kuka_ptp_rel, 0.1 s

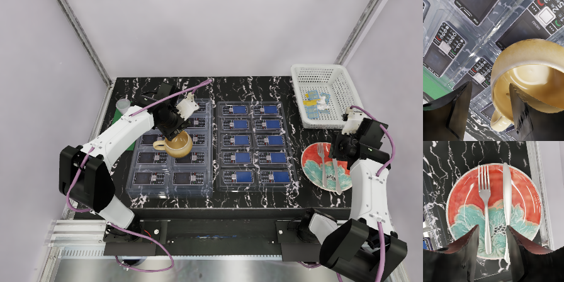R joints -27 61 47 -34 -5 -17, 252 -427 151, 64 -22 -74, -19 -97 12, 32. L joints -24 94 79 -50 -4 28, 343 182 148, 41 -11 -90, -72 -64 -25, 47. Camera -122 9 856, 51 2 -86, 1 -100 -2

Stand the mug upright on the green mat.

R: GRIP(33.1)
L: PTP_REL {A1 0.01, A2 0.06, A3 -0.05, A4 0.08, A5 -0.05, A6 -0.06}
L: GRIP(41.9)
